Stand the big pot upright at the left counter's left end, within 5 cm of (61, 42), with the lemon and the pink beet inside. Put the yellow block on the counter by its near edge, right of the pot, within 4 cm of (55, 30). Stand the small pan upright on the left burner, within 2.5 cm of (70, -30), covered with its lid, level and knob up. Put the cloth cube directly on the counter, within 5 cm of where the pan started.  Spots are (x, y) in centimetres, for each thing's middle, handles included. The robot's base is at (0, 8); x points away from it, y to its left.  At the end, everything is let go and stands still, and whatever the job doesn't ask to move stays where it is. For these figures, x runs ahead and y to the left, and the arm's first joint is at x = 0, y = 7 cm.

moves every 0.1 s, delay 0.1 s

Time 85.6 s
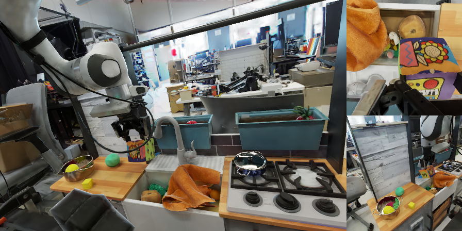C517 R457566389504600498404504527065e422425306

hold
hold
hold
hold
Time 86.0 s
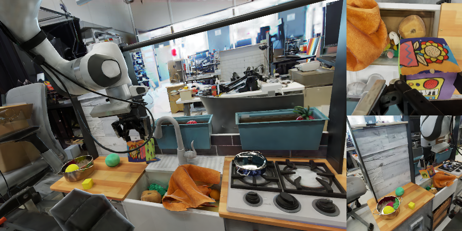C517 R457566389504600498404505527065e422425306

hold
hold
hold
hold
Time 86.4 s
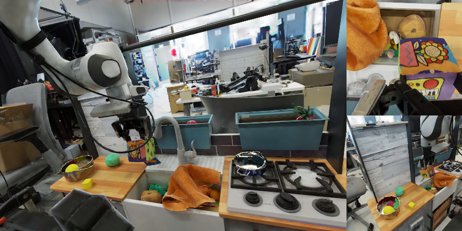C517 R457566389504600499404505527065e422425306

hold
hold
hold
hold
